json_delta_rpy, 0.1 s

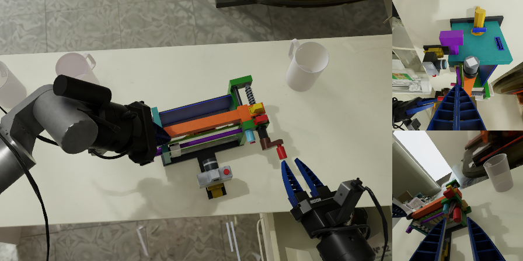R 345 -164 159, 88 43 -20, 27 -80 -54, 35. L 398 98 173, 11 -56 -82, 97 24 -3, 0. Camera 138 31 1125, 28 1 -96, 2 -100 0

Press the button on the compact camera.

{"right": {"grip": 0.35}, "left": {"position": {"x": -7.2, "y": -17.5, "z": -4.9}, "rotation": {"roll": 3.6, "pitch": 1.9, "yaw": 0.6}}}
